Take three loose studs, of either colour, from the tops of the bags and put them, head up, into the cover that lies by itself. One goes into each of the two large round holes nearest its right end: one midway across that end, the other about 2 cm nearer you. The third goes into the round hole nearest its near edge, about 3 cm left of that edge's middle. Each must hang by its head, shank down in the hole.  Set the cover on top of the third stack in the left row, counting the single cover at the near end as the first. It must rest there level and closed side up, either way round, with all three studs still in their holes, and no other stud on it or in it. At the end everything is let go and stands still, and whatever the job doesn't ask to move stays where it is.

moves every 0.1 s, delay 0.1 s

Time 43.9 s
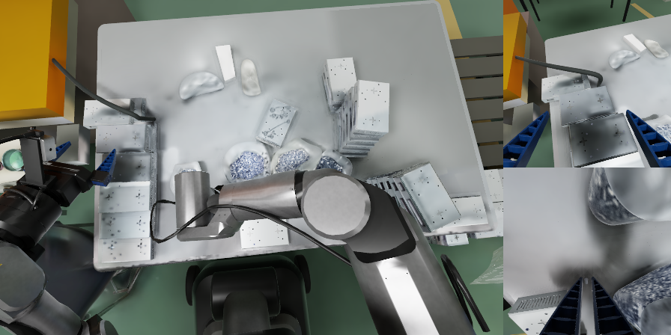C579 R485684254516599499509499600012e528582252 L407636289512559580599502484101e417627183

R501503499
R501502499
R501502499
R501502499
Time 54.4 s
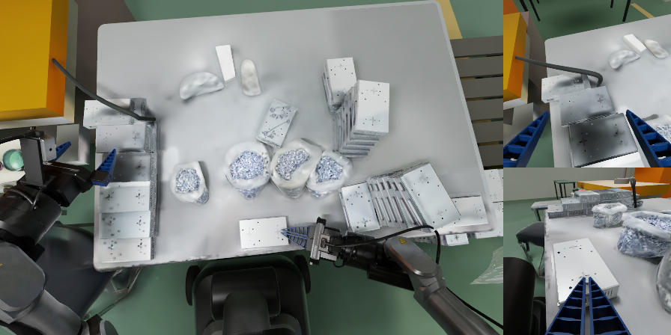C579 R520678238407530521522500598004e604607182 L407636289512559580599502484101e417627183

R500500500500500500514
R500500500500500500507
hold
hold
hold
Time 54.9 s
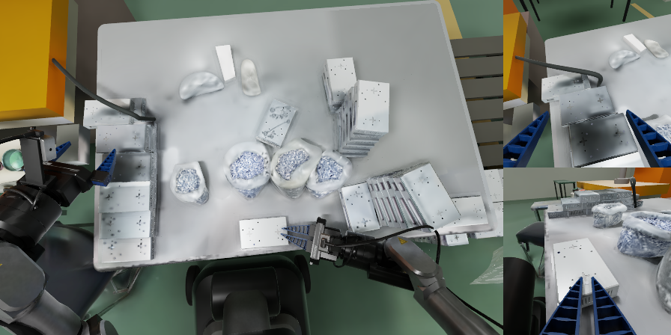C579 R520678238407530521522500598011e605606183 L407636289512559580599502484101e417627183

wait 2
R500495501499497496500
R499489501498494493500
R496483505500489490500
R494482508500486488500
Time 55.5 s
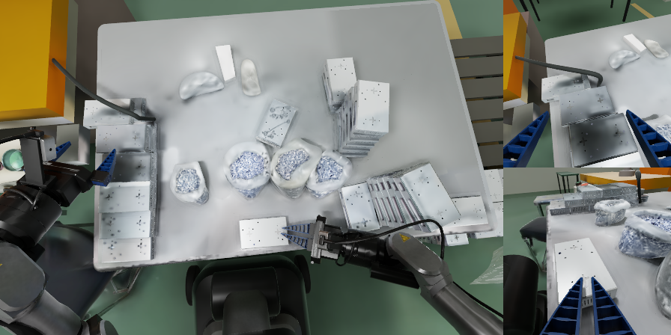C579 R520675239409539513515502599011e608601190 L407636289512559580599502484101e417627183

R493483514501484488500
R491486516501484488500
R490489520503484488500
R489490522504483488500
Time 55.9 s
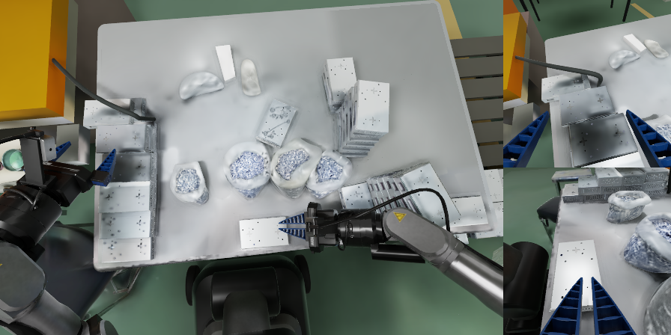C579 R517670244417555494494502600011e610593208 L407636289512559580599502484101e417627183

R488492524504483488500
R487494527504483488500
R486494525505484489500
R487493525506484489500e472501537
